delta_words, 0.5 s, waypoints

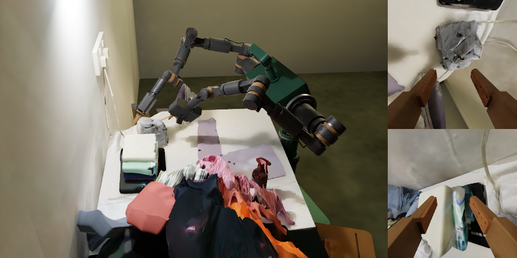R -289 1056 1613, -56 66 -50, -4 58 82, 40. L -101 1099 1694, -55 75 37, -83 -54 -14, 42. Camera 1264, 0 56 83, 100 0 0

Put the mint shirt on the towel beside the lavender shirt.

R right 6 up 2 near 13 tipnear 1 ccw 1 close 1 L left 41 up 35 near 185 tipnear 22 ccw 3 tipleft 4 close 1
